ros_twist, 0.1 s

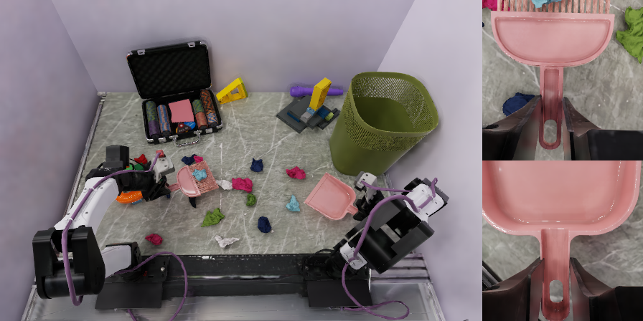R 152 -386 86, 41 50 -77, 76 -65 -2, 27. L 236 218 100, 33 -70 -63, -90 -43 1, 21. Camera -180 9 947, 52 -3 -85, -2 -100 3

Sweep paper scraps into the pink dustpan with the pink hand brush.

right_twist: {linear: {x: 0.062, y: 0.077, z: 0.008}, angular: {x: -0.07, y: -0.03, z: 0.22}}
right_gripper: {position: 0.000}
left_twist: {linear: {x: 0.000, y: 0.000, z: 0.000}, angular: {x: 0.00, y: 0.00, z: 0.00}}
left_gripper: {position: 0.000}
